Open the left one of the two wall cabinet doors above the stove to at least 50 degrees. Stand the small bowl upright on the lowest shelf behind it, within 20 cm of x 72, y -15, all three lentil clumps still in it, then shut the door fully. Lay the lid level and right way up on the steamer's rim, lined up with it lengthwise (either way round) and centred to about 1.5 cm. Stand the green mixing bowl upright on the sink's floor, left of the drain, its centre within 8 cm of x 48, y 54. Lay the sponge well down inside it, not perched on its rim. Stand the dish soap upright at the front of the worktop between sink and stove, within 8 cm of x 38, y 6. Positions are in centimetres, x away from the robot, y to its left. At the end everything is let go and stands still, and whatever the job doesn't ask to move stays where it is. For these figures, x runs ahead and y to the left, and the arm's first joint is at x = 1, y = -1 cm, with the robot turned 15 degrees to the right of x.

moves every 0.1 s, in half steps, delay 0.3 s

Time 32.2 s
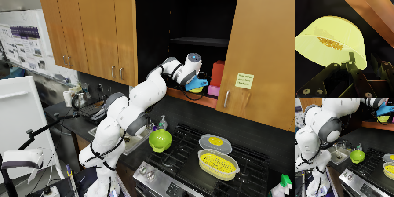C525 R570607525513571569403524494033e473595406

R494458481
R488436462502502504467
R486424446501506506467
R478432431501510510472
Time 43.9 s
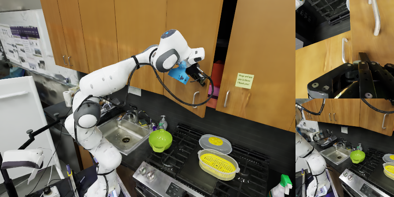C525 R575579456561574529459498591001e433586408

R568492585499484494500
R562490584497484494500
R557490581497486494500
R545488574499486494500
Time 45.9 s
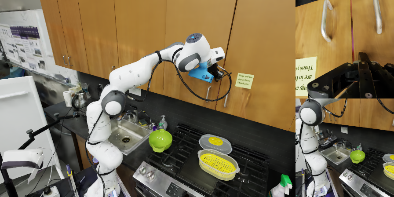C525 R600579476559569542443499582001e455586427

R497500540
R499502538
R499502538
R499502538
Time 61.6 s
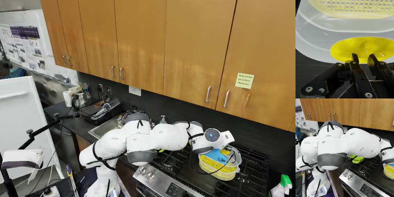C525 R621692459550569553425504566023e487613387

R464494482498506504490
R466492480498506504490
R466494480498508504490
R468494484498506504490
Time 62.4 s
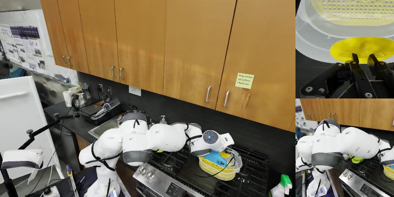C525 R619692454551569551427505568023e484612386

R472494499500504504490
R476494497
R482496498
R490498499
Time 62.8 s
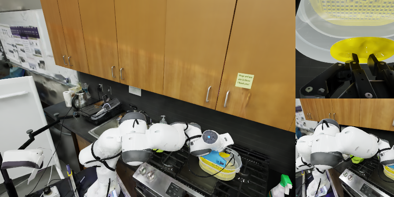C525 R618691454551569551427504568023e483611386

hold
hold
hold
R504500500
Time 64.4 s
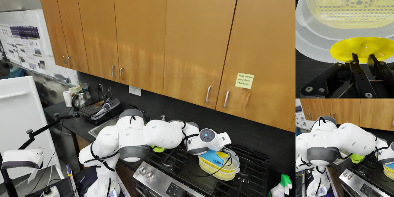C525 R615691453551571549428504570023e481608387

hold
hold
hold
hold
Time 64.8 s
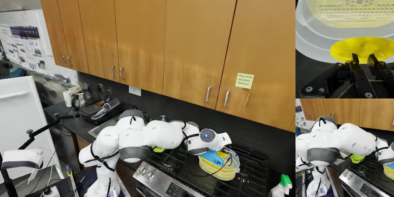C525 R616691454551570549428503569023e481609386

R502510502
R504518502
R504526502
R506532501
R506528499
R506526499
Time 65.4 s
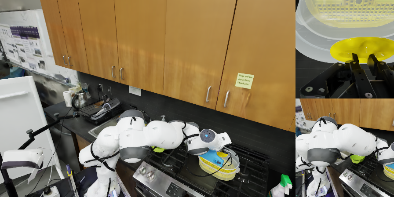C525 R615692454551570550428503569023e482609386

R506524497
R507522495
R507520495
R507518495
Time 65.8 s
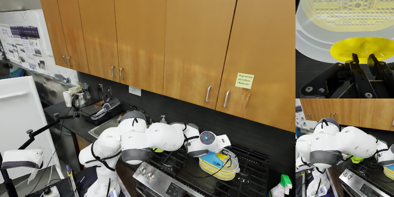C525 R616696455550570550427503569023e483611386

R505514495
R505508495
R505506495
R505504493
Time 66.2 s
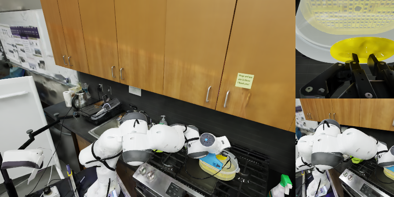C525 R616698455550570550427503569023e485612386

R505504493
R505504493
R505502495
hold
hold
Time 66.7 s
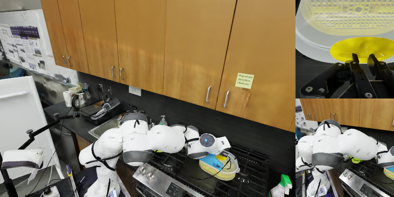C525 R616699455551570550428503569023e485612386

hold
hold
R498500498498502500524
R496498498498502500524
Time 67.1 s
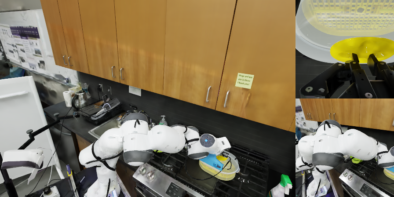C525 R617699455551570550428504569023e485612386

R496500500498502502523
R496500500500500502521
R494500497500500502511
R494500497
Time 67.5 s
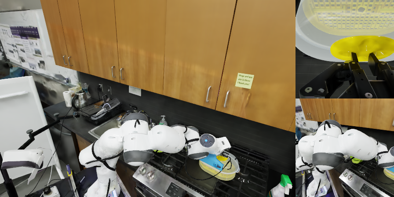C525 R617699455552570549428504569035e485612386

R494500497
R494500497
R494500497
R494502497
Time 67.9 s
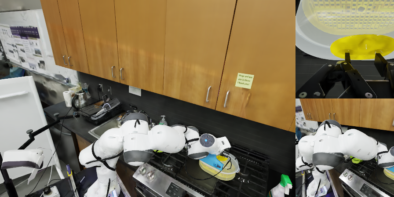C525 R617699455552570549428504569046e485612386

R494502497
R494502497
R494502499
R494502499
R496500502
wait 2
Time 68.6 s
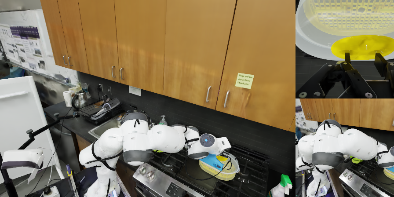C525 R617699454551570549428504569046e485612386

hold
hold
hold
hold
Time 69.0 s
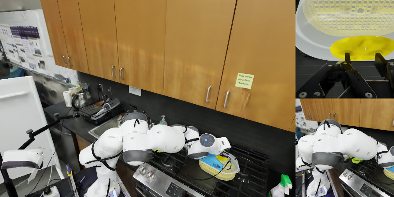C525 R616699454551571549428504569046e485612386

R496480498
R490458497
R479442504498496500510
R467436508498494502510
R453454524498488504507
R443474539500482504500
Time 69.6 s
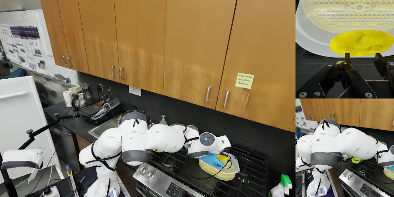C525 R616694455551570550427504568049e483610385

R437494553500478504500
R436504561502474502500
R438508563502472500500
R440506565502472500500
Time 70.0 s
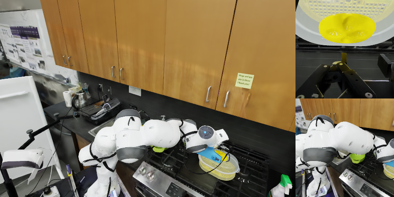C525 R608688460545572553422503563057e478607385

R439504567504470500500
R441504569506470501500
R441502569508468499500
R441502569508468499500
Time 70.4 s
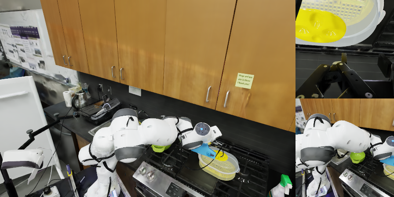C525 R597690469536574557415502552057e476606384

R441500569510468499500
R441498569510470499500
R441498569512470499500
R439498569512470499500
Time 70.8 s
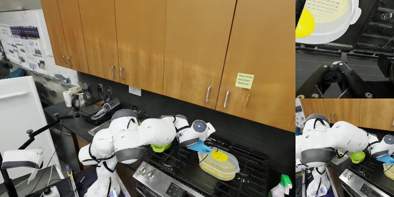C525 R587691479526575560408500539057e476607383

R439498569512470499500
R439498571514468498500
R439496573514468498500
R440496575514468500500
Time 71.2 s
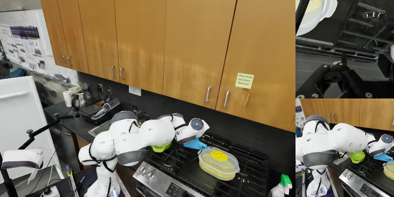C525 R577692488517575564404498527057e477609381

R440496577514470500500
R440496579514470500500
R440494581512470499500
R438492579512468499500
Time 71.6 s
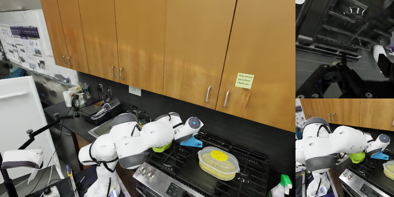C525 R567693497507574567401498513057e478611380

R440488579512468499500
R440484579512470499500
R440482579510470499500
R440480579510470499500
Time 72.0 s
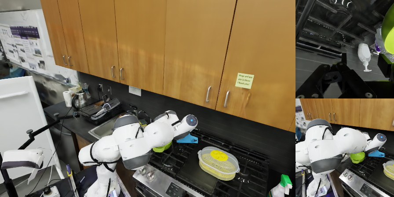C525 R557694507497574568400497499057e481612381

R440478577510468497500
R442478578510468497500
R442476578510470499500
R449476574510472499500
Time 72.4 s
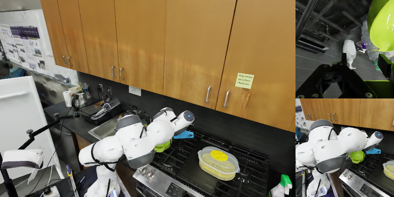C525 R547692516488574567401497485057e484613384

R466478560510478499500
R473480553510480499500
R478482546510482501500
R481482544510482501500
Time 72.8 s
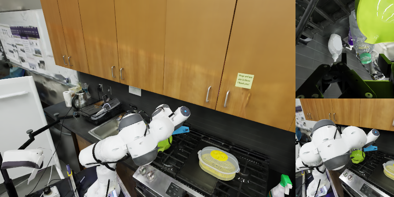C525 R537691525480574564404498473057e487614387

R483482542510484501500
R490482535510488501500
R492482533510490501500
R494484532510490501500
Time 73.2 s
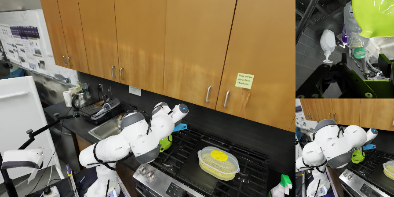C525 R533690529477574563406499466057e489614389

R492484531510490501500
R492484531510488503500
R492484533510488503500
R494484530510490503500
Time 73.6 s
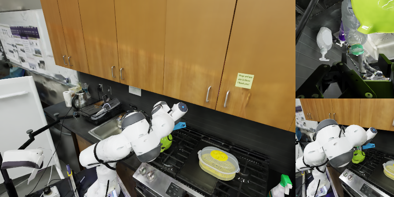C525 R531690531475574562407499464057e490614391

R499484526510492501500
R503486523510494501500
R506488519510494503500
R506488519510496503500
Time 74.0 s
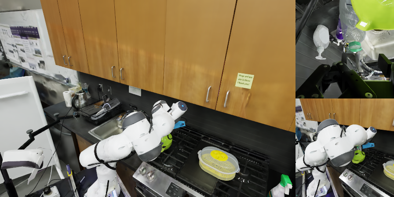C525 R529689533473575561408499461057e491614392

R506488519510496503500
R504490519510496503500
R503496512508496503500
R501500508
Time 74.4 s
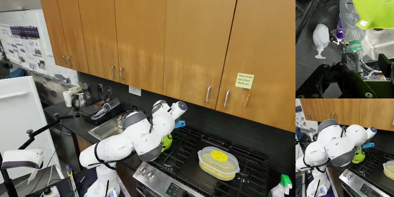C525 R530688534473574562408500460057e492615392

hold
hold
hold
hold
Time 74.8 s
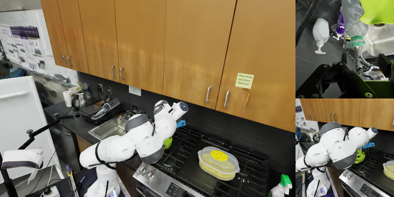C525 R530688536470571564409500458057e494618391

hold
R498514504494500497500
R495526511494500497500
R489544521493500495500
R490558529491500493500
R494560534491502493500
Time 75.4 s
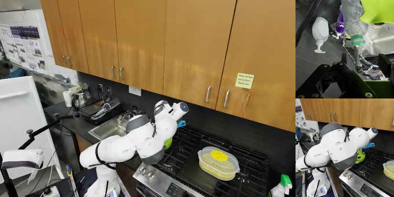C525 R529688536469571564409499458057e495619392

R498554534493502493500
R503542527495504493500
R508532521497506494500
R510526515497508494500
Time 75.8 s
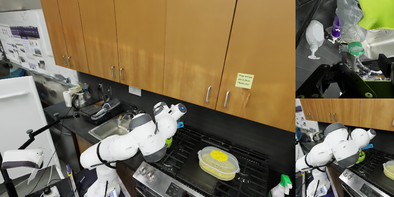C525 R525697540468573561411498455057e498619397

R510522513497508494500
R509520511497508494500
R511514509499508494500
R511514509499508494500
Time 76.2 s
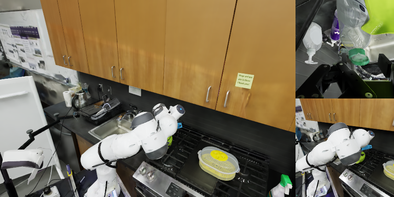C525 R524701543467573560411498454057e500620401

R509514509499508494500
R507518511498508496500
R507514509498508496500
R509510507498508496500
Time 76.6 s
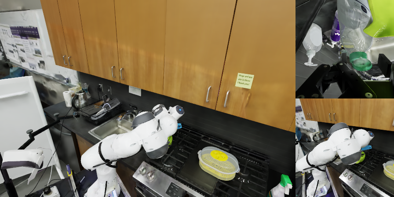C525 R524703545468573560411498454057e500620402

R512504503498508496500
R512502501498508496500
R512500501498508496500
R512500501498508496500
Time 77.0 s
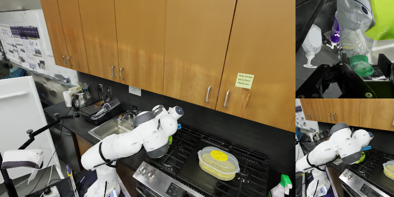C525 R523705545468574560411498454057e501620403

R510502501498506496500
R504504498
hold
R496502498
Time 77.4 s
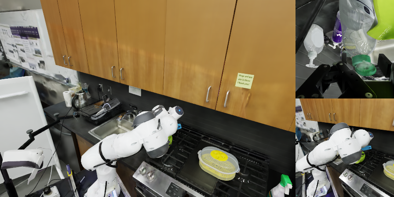C525 R525704546470574561410499457057e501620403

R496502498
hold
hold
hold
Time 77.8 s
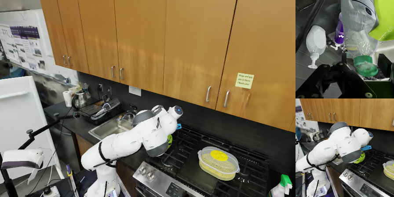C525 R525705546472575560410500457057e500619404

hold
R500500500500500500460
R500500502500500500460
R500498500500500500460
R500498500500500500460
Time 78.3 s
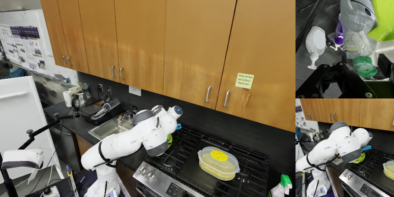C525 R525705546472575560410500457053e500619404

R498500498500500500469
R498502498500500502470
R498502498500500502471
R498502498500500502471
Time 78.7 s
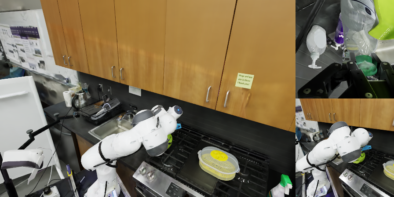C525 R525704546472575560409500458030e500619404

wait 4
R492484499
R486466500500498500490
R468452496500494500490
R453438492500492500490
R436446482500490500490
R425462471498488500490
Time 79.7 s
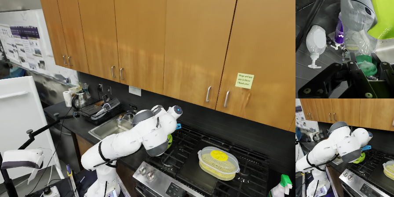C525 R524703546471574560409500457030e499618403

R416478464498488500490
R412484459498488500490
R413488457500486500490
R415488453500486498490
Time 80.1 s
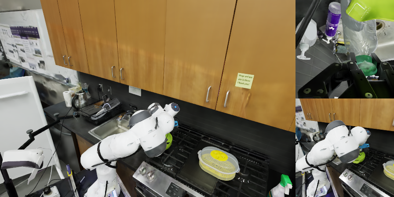C525 R514698544468574559412500453030e496616399

R420488448500486498490
R422488444502486498490
R427486439502488498490
R427486435504488498490
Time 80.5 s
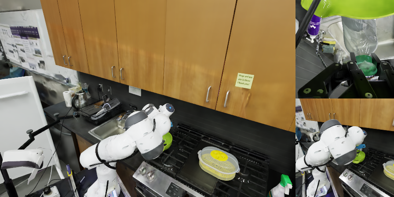C525 R501698537464575556415498448030e492615393

R428484433504486498490
R428482433506486499490
R429482437508486499490
R435480442508486499490
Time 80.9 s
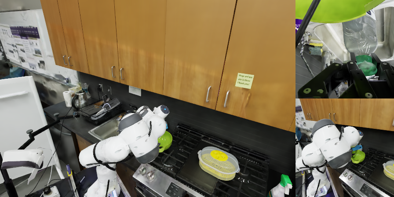C525 R491700528463576553417498445030e486614386

R449480456508488501490
R458482465508490501490
R465484472508490501490
R474486479508490499490
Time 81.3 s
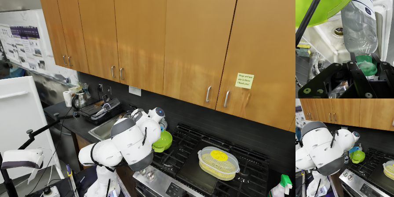C525 R481700519460576551419498441030e480615378

R482492484508492499490
R489496489506494499490
R493494493506494499490
R496496498506496499490
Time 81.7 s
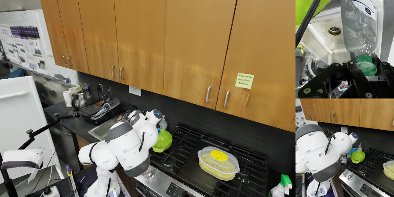C525 R477701516459576551421498439030e478616374

R500500500508496499490
R504502500508496499490e509520489
R504504502508496499490
R503502506508498499490
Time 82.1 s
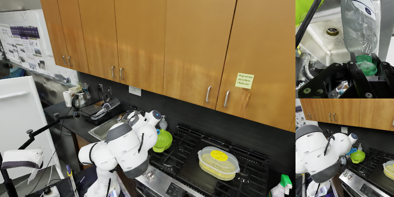C525 R476703515458576550421497438030e477617373

R501496510508498499490
R501496510508496499490
R499496510508496499490
R499494510508496499490
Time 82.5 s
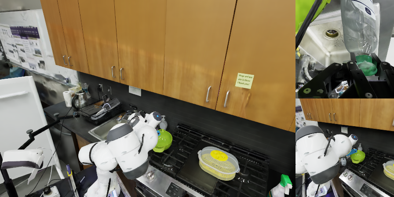C525 R476704514458576550421497439030e478617373

R499494510508496499490
R499496510508496499490
R499494508506496499490
R499494506
R500494504
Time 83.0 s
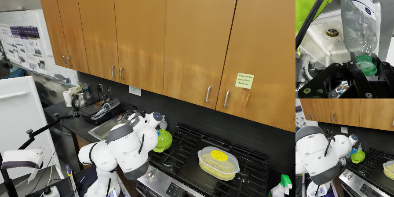C525 R476704514458575551422499438030e478618372

R502494504
R502494502
R502496502
R502496502
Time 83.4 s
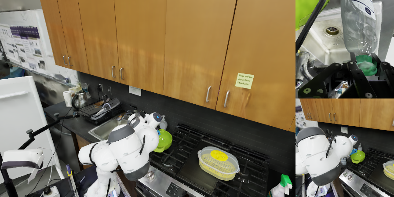C525 R476704515458575551423500437030e479618372

R502496500
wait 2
R502498500500502500531
R502498498500502500531
R502498498498502500531
R502500498498500500521
R500502496498500500511
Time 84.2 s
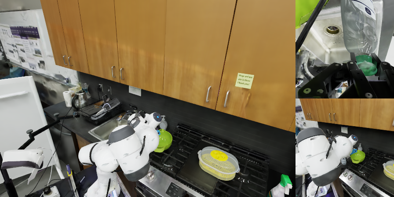C525 R476704515458574552422500437039e479619372

R500504496
R500504496
R500504496
R500504496
